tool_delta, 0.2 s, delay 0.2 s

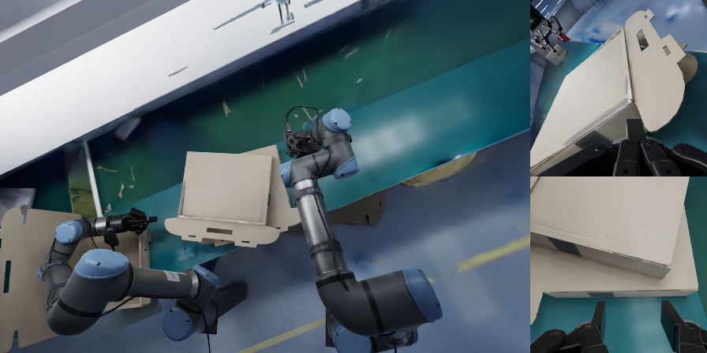R -99 1088 314, -54 84 -11, -20 0 98, 49. L -674 1156 105, 95 28 14, -9 68 -73, 1. Camera 1323, -17 96 22, 98 18 0

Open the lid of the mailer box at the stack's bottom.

R500500500500500500501 L543547512524470447499
